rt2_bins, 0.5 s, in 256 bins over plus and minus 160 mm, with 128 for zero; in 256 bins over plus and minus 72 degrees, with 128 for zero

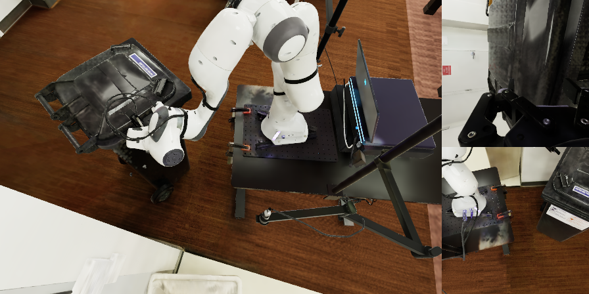R 607 116 243, 63 -64 -44, -40 23 -89, 77. Camera 239 612 1058, 2 -44 -90, -100 -7 1

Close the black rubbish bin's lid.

0 100 140 171 128 128 128 35
